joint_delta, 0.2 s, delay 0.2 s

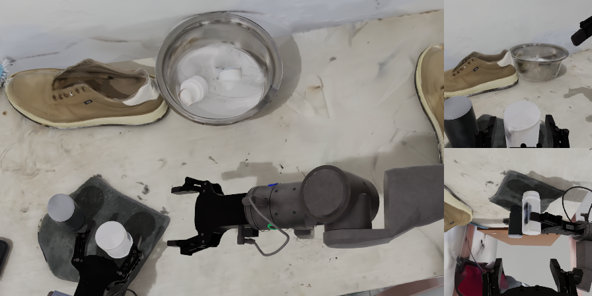R joints 88 43 -102 -123 -102 -30 1, 313 89 184, 16 78 -60, -98 18 -4, 69. L joints 52 30 1 -120 -17 -20 -7, 320 198 85, 91 -41 -8, -41 -91 1, 70. Camera 107 51 1053, 33 -4 -94, -13 -99 0

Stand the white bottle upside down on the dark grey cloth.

R500500500500500500500501 L578509464481491448492501
